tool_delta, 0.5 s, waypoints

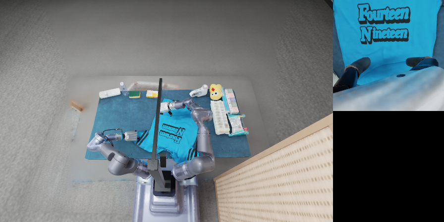R -25 1167 623, 19 98 -8, -91 20 36, 64, tips 13 79 139, 5 135 153, -5 80 82, -21 78 76, -36 78 70. L -320 1355 504, -4 95 31, 100 3 4, 66, tips -9 79 138, 2 138 154, 12 75 84, 26 81 77, 40 82 66. Camera 1375, -2 87 49, 100 2 0

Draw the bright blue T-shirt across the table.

R500500500500500500497t500500500i500500500 L498500505500500500463t499512489i503482497
